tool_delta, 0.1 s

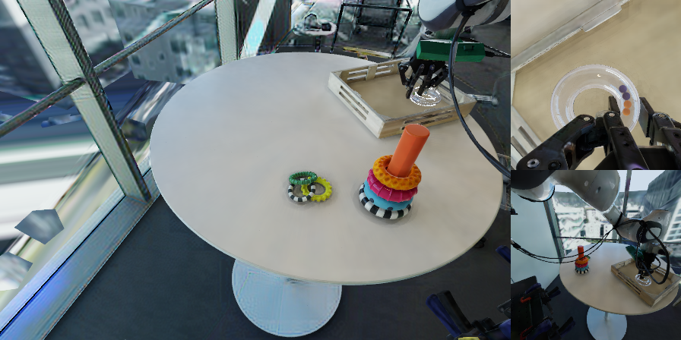R 455 451 727, 3 100 -2, -98 3 21, 23. Camera 499, 0 72 69, 100 1 0

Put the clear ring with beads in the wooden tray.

R491504510496497499477
